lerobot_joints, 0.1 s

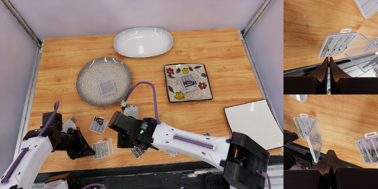R joints 65 113 80 -31 -3 64, 161 122 64, 15 42 -90, 6 -91 -41, 0. L joints 11 71 28 -47 27 -19, 137 241 31, 8 -45 -89, 49 -76 43, 0. Camera 50 43 795, 40 -1 -91, -2 -100 0
{"right_j1.pos": 64.6, "right_j2.pos": 112.6, "right_j3.pos": 80.3, "right_j4.pos": -31.2, "right_j5.pos": -2.6, "right_j6.pos": 64.0, "right_grip.pos": 0, "left_j1.pos": 10.9, "left_j2.pos": 71.1, "left_j3.pos": 28.0, "left_j4.pos": -46.8, "left_j5.pos": 27.3, "left_j6.pos": -19.4, "left_grip.pos": 0}

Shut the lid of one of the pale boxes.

{"right_j1.pos": 65.2, "right_j2.pos": 114.0, "right_j3.pos": 79.4, "right_j4.pos": -29.4, "right_j5.pos": -2.1, "right_j6.pos": 65.4, "right_grip.pos": 0, "left_j1.pos": 10.9, "left_j2.pos": 71.1, "left_j3.pos": 28.0, "left_j4.pos": -46.8, "left_j5.pos": 27.3, "left_j6.pos": -19.4, "left_grip.pos": 0}
